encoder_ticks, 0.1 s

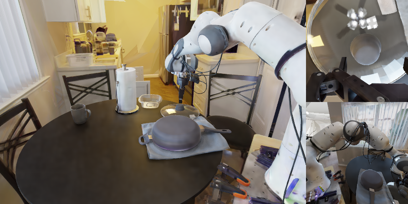R joints -17 59 -27 -75 32 129 -75, 602 -436 98, 4 1 -100, -40 92 -1, 88. Camera 109 572 568, 54 -75 -39, -82 -58 -2
1853,2719,1743,1189,2412,3510,1200,88

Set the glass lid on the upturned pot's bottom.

1848,2762,1731,1261,2397,3467,1246,88
